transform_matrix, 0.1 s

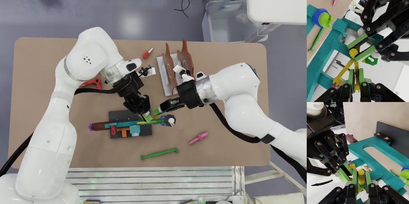R 507 -56 223, -34 81 -47, 4 -49 -87, 12. L 482 -14 241, -79 -53 -31, 5 -56 83, 7. Camera 476 10 1020, 8 -6 -99, 0 -100 6
right matrix: 0.941 0.038 -0.337 0.507 0.311 -0.491 0.814 -0.056 -0.135 -0.870 -0.474 0.223; gripper: 0.012
left matrix: 0.615 0.050 -0.787 0.482 -0.635 -0.561 -0.531 -0.014 -0.468 0.826 -0.313 0.241; gripper: 0.007

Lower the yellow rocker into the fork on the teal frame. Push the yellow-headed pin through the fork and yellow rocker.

right matrix: 0.940 0.039 -0.338 0.506 0.313 -0.491 0.813 -0.056 -0.135 -0.870 -0.474 0.224; gripper: 0.024
left gripper: 0.018
